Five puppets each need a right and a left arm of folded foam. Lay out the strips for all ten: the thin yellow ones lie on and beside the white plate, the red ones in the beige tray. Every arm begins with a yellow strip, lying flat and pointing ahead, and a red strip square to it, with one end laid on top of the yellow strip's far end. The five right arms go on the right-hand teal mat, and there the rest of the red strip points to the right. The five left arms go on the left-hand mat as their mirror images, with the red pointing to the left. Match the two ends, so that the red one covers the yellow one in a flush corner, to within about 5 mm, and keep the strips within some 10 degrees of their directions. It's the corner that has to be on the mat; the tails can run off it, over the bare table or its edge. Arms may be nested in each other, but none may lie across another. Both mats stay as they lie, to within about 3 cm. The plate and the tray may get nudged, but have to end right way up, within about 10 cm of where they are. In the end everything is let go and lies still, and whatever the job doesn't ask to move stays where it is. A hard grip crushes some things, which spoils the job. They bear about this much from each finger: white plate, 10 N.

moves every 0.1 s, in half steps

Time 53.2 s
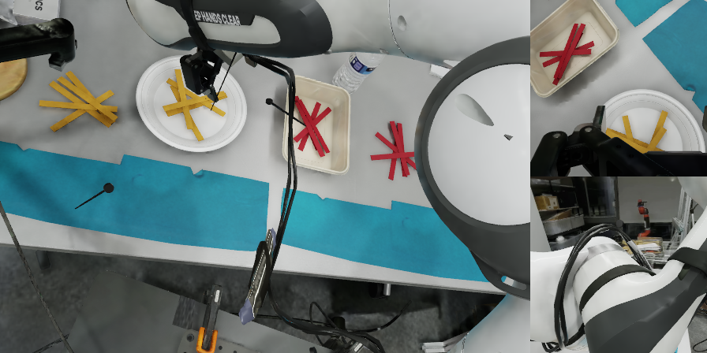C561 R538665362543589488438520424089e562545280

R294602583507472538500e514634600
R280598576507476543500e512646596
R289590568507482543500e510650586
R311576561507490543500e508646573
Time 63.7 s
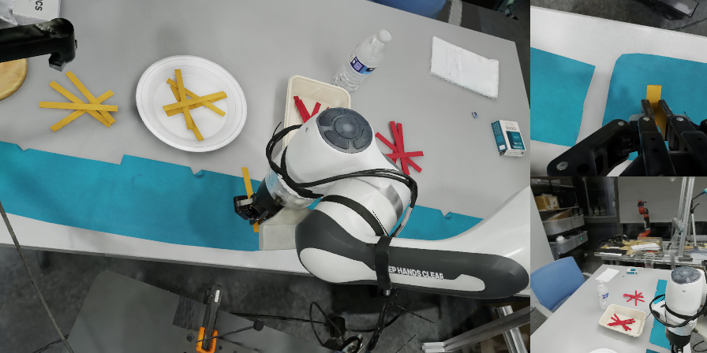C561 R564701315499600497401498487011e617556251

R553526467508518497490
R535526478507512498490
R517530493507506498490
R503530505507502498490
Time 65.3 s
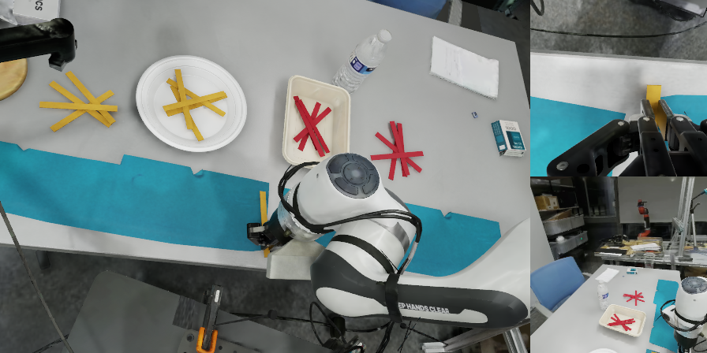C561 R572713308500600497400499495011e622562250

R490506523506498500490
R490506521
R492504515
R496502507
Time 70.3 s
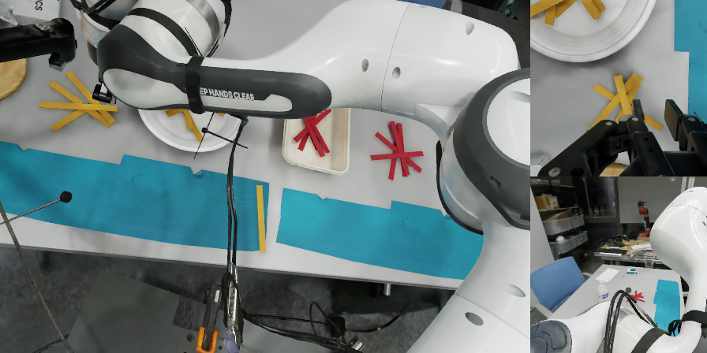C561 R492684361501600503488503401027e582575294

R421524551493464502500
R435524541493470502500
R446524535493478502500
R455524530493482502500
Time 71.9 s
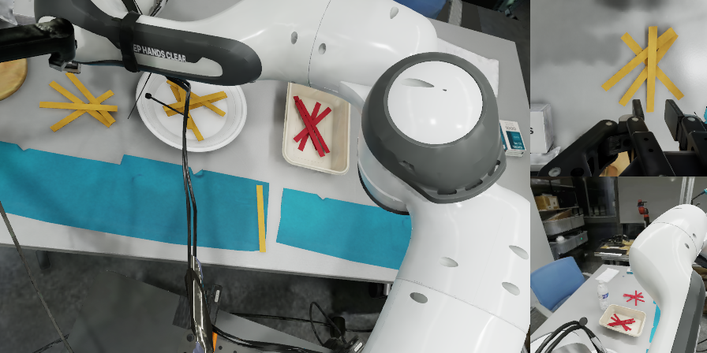C561 R476685372500600502506502400027e567584300

R492522501494496500500
R492518501
R492512501
R493506502
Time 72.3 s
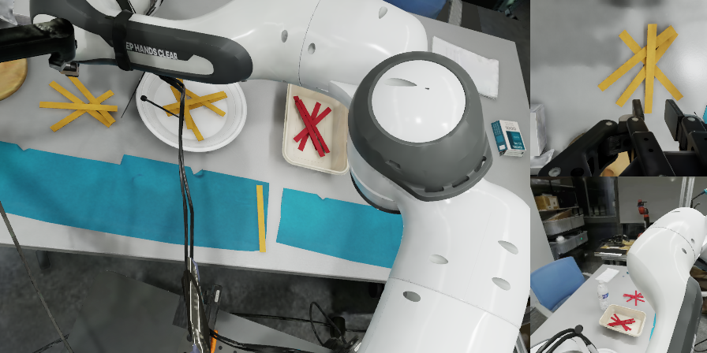C561 R475688372501600499508499400027e565586300

R499500502
hold
hold
hold
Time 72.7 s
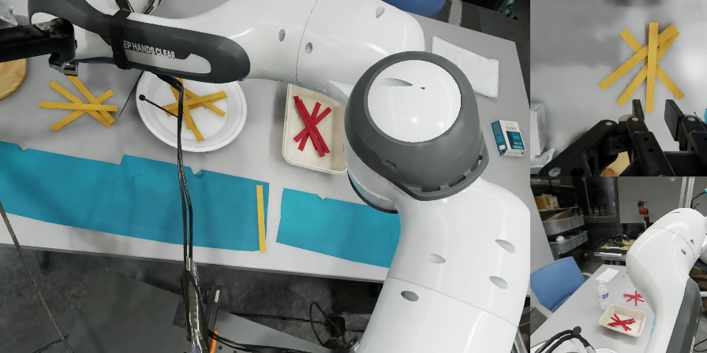C561 R475688372501600499508499400027e564586300

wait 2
R508518494
R515536489
R520560483
R520578480
R519588482
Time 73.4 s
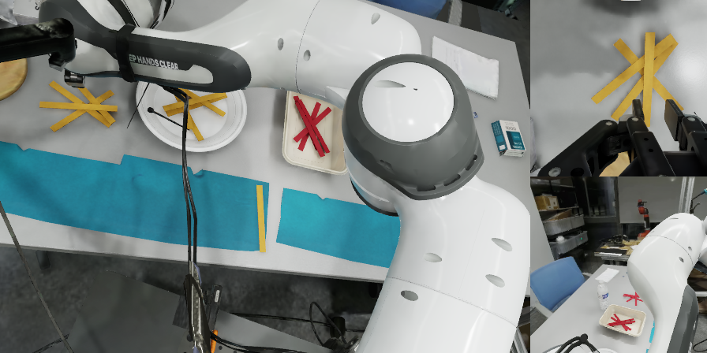C561 R479696370502600498508498400027e565588301

R514586483
R508566488
R501554493
R497542497
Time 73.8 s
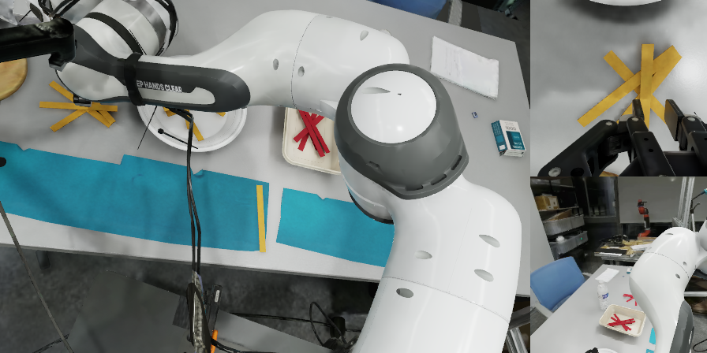C561 R481706368501600497509497400027e566593301

R494536500
R495532503
R493530505
R492524506
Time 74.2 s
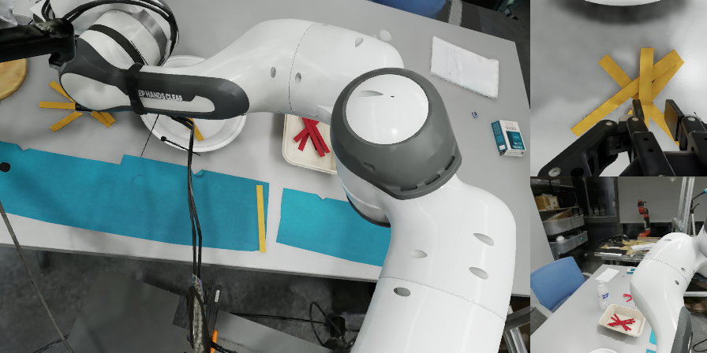C561 R482711367501600497509497400027e566595301

R491522508507500501500
R491522508506500500500
R491520508
R489518509
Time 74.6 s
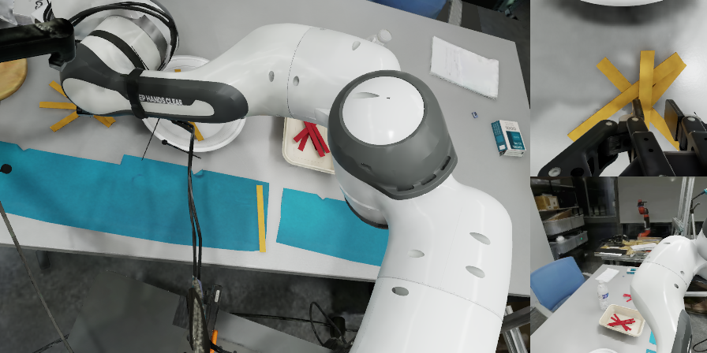C561 R482713367501600497509497400027e566596301

R488514511507502501500
R488512511507500501500
R489512509506500500500e486500501
R489512506e486500501
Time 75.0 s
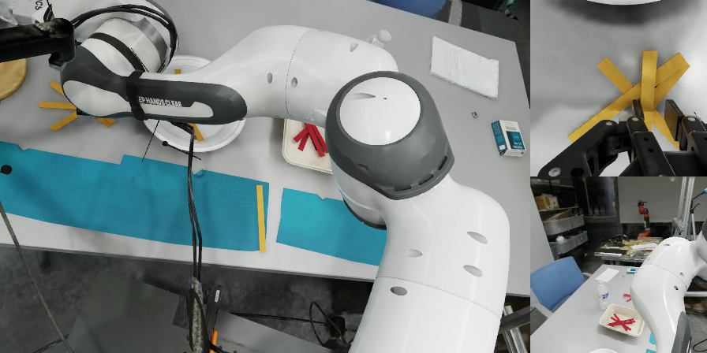C561 R482714368500600498509498400027e566597301

R489510506
R489506506
R489502506
R490502505
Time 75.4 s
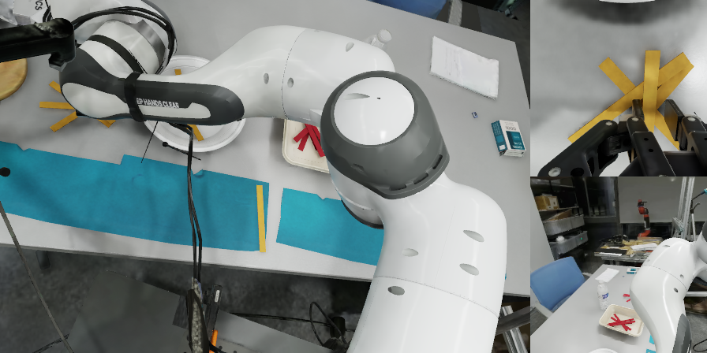C561 R481715368501600498509498400027e565597301

R490502505
R492502503
R496502502
hold
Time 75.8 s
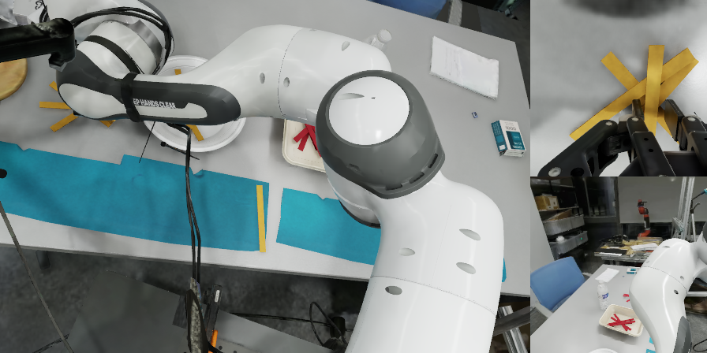C561 R480715368500600499510499400027e564597302

hold
hold
hold
hold
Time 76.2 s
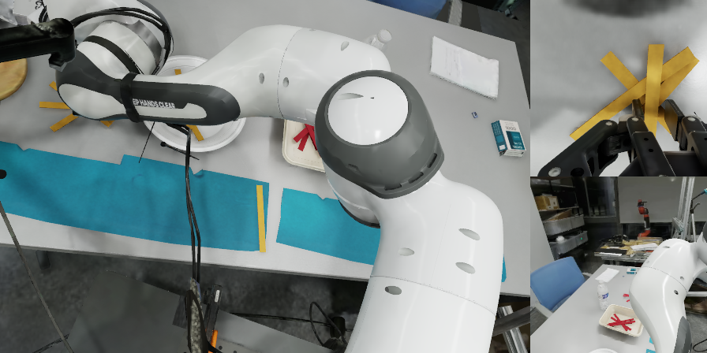C561 R480715368500600499509499400027e564597302

R503500500500500500473
R503500500500500500473
R503500500500500500476
R503502497500500500485
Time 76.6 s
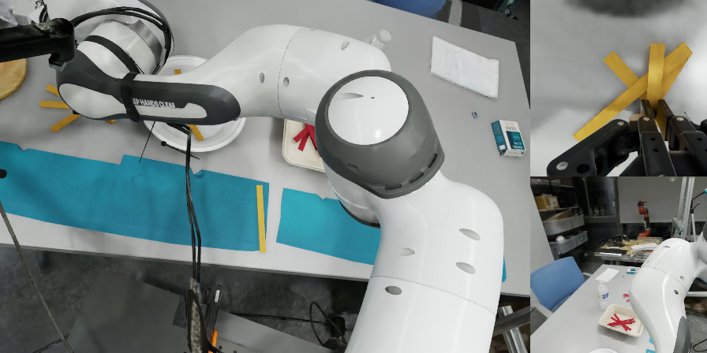C561 R480715369500600499509499400012e564597302

R503502497500500500489
R503502497500500500489
R503502497500500500489
hold
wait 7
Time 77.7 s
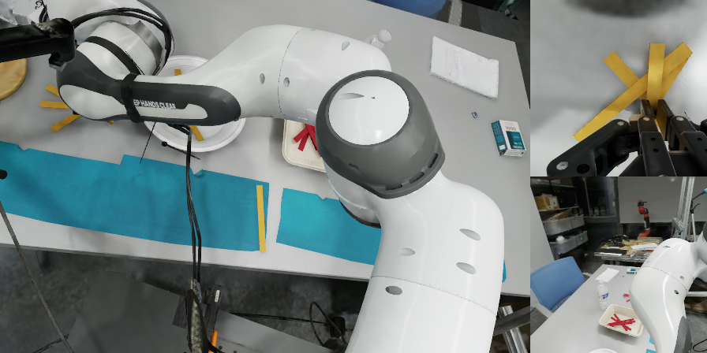C561 R480715369500600500509500400012e564597302

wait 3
R501478498
R501456498
R517428486500510500490
R534400476500522500490
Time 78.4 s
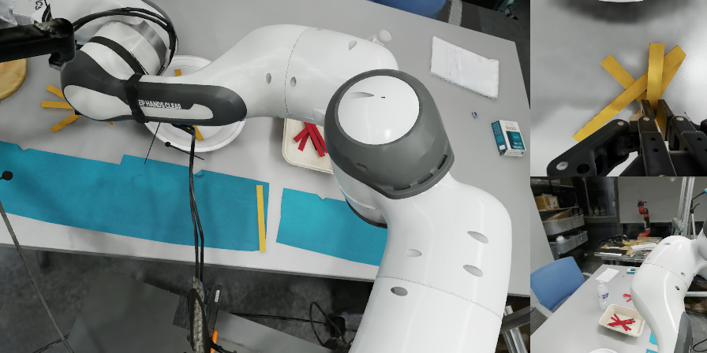C561 R481714368500600500508500400012e566596301

R554404462498532499490
R570420450498538499490
R578444438497542497490
R576460434498544499490
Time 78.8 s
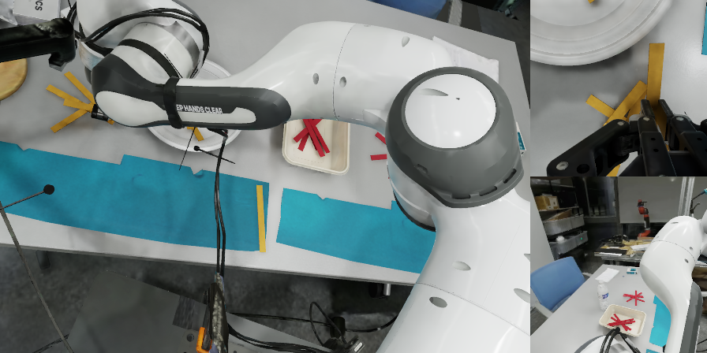C561 R493705361501600499486499401012e578586298

R568466437502544501490
R564468445503544503490
R566470452504544501490
R569470457506544500490
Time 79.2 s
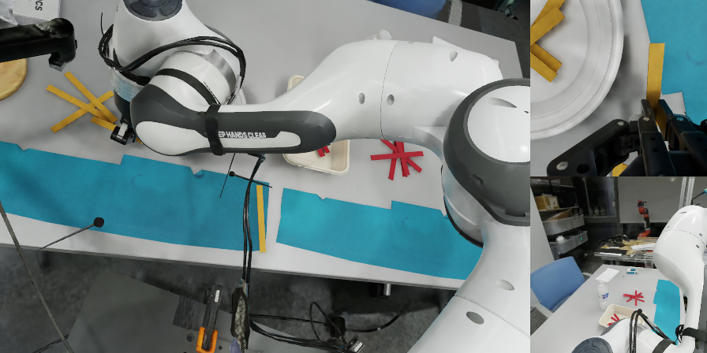C561 R505705351500600497463497407011e588579292

R570470460506544500490
R568470461508544499490
R567468463508542499490
R568468464508542499490
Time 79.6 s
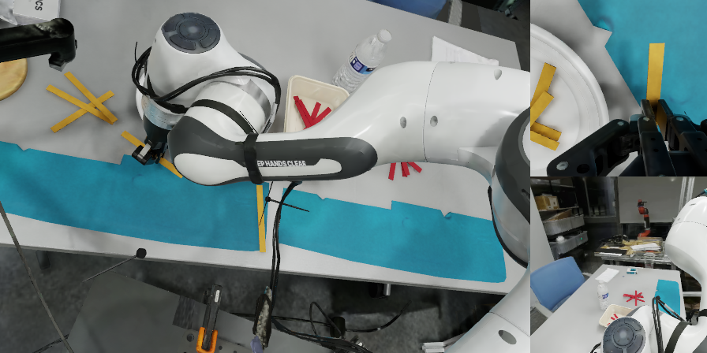C561 R517705342500600496442497418011e597573286

R570468466508542499490
R570468468508542499490
R570470468507542498490
R569470470507542498490
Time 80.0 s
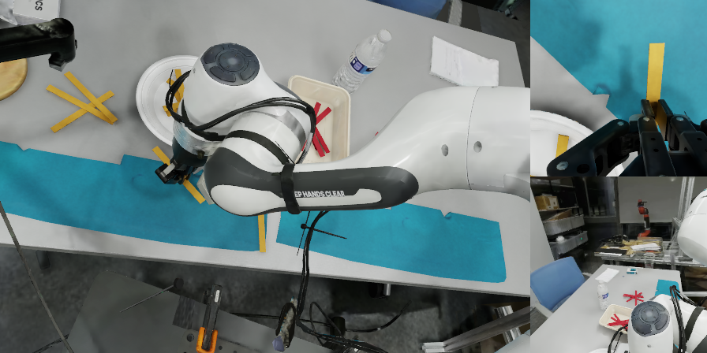C561 R528705334499600496427497432011e603568279

R569470473510542498490
R569470473510542498490
R571470474510542498490
R572472475508542497490
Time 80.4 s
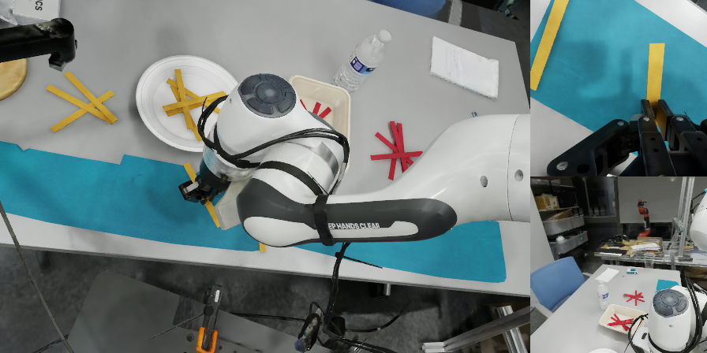C561 R541704324499600496412497454011e608561270

R574472477508542497490
R572472478508542497490
R574476479508542497490
R577480479508540497490
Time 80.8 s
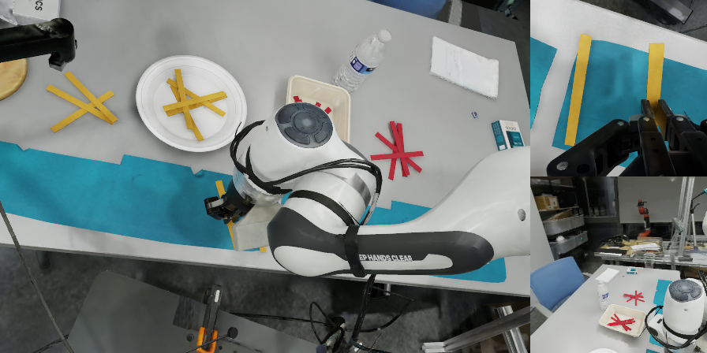C561 R552704315499600496403498476011e611556261

R571494482508536497490
R562504490510530498490
R546504503510522498490
R528512517510512498490
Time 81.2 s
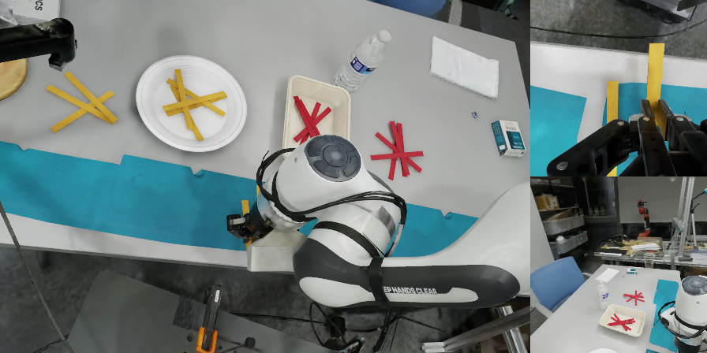C561 R562707308499600496400499492011e614554256

R516514527508506497490
R508516536508502497490
R500518540508500499490
R496518544507498501490
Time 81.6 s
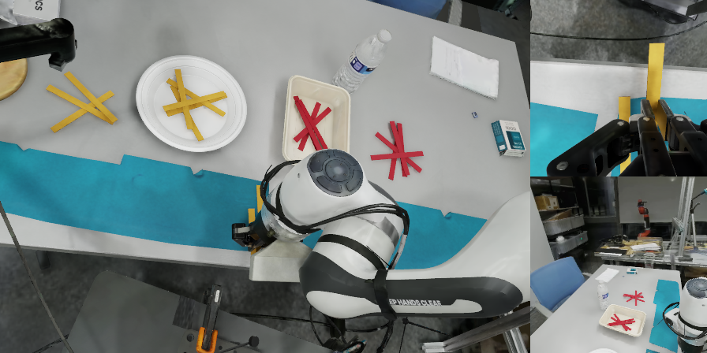C561 R565710305500600496400500496011e615555255

R495514549507496501490
R494514553508496499490
R492514554508496499490
R494516553508496499490
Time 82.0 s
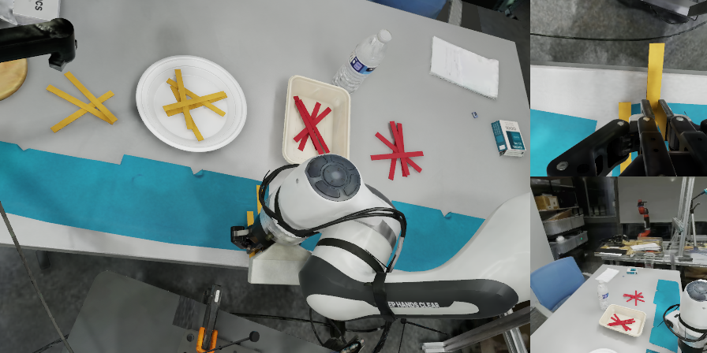C561 R565713305500600496400500496011e616558256

R494516553508496499490
R494512553508496499490
R494506553508496499490
R494502553508496499490
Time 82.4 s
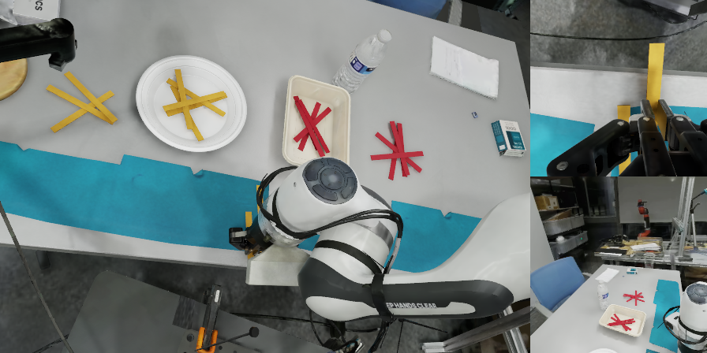C561 R564714305499600497400499496011e617560257

R496500553507496498490
R496498553507496498490
R498498551507496498490
R496498544506496500490
